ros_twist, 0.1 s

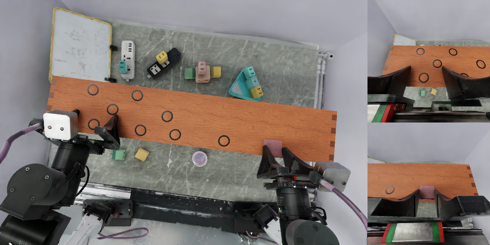R 269 -212 390, 94 -4 -33, -5 -100 -3, 44. L 343 215 387, 93 -9 -35, -10 -100 0, 91. Camera 298 8 853, 7 -1 -100, 2 -100 1

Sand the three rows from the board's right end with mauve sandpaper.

right_twist: {linear: {x: 0.008, y: 0.078, z: 0.006}, angular: {x: 0.01, y: -0.04, z: 0.01}}
right_gripper: {position: 0.029}
left_twist: {linear: {x: 0.000, y: 0.000, z: 0.000}, angular: {x: 0.00, y: 0.00, z: 0.00}}
left_gripper: {position: 0.092}
